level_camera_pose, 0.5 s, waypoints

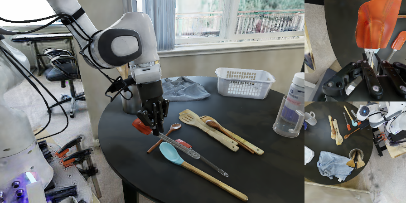R 12 364 504, 17 97 -19, 63 4 77, 18. Camera 495, -1 46 89, 100 2 0
R503591376517597481563504577018

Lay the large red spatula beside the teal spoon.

R509606359525594475555508583000
